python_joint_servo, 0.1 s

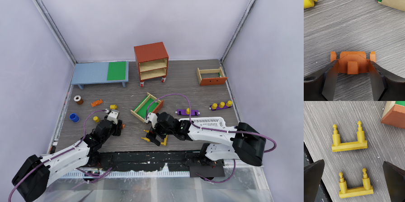R joints 60 70 31 -7 -6 -3, 136 -33 66, 25 66 -71, 92 -40 -4, 90. L joints -38 45 2 7 -15 -10, 203 191 23, 78 -28 -56, -34 -94 0, 49. Camera -164 -24 929, 51 0 -86, -1 -100 -1
right.servo_j([1.039, 1.221, 0.539, -0.115, -0.100, -0.048])
right.gripper.move(0.090)
left.servo_j([-0.667, 0.778, 0.040, 0.125, -0.267, -0.180])
left.gripper.move(0.049)

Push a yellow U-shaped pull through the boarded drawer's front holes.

right.servo_j([1.054, 1.194, 0.508, -0.034, -0.159, -0.140])
left.servo_j([-0.667, 0.781, 0.039, 0.121, -0.269, -0.181])
